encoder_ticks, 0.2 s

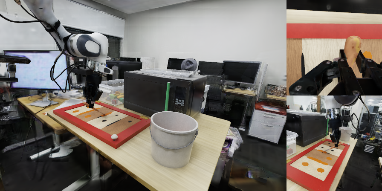R joints -3 8 5 -127 1 122 4, 479 23 103, -24 0 -97, 3 100 0, 23. Camera 74 -554 354, 81 52 -27, 55 -83 5
2014,2137,2110,606,2064,3439,2095,23

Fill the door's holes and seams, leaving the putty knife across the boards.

2014,2072,2113,523,2072,3461,2087,0
